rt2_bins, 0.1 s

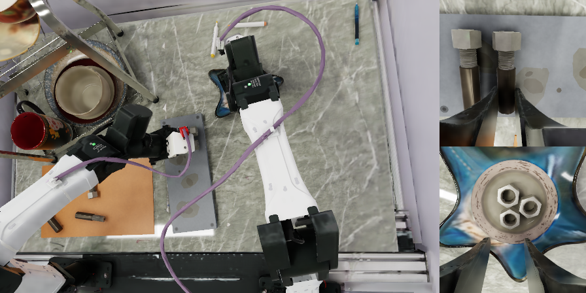R 507 -162 60, 41 19 -89, 44 -90 1, 44. L 364 30 35, 9 -55 -83, -98 -18 1, 20. Camera 304 -194 707, 10 15 -98, 3 -99 -14

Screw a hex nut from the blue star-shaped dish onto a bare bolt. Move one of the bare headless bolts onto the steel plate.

0 128 128 127 128 128 128 127 128 128 128 128 128 128 255
